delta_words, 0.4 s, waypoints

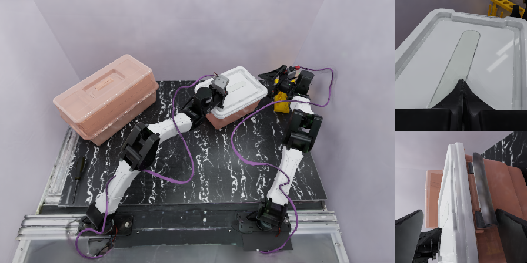R 323 739 769, -70 13 70, 25 97 6, 91. L 144 724 682, 65 3 76, 76 1 -66, 0. Camera 897, 1 84 54, 100 -2 0

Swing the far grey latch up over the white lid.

R right 7 up 27 away 5 tipaway 1 open 1 L left 3 down 29 near 4 tipnear 5 tipleft 3
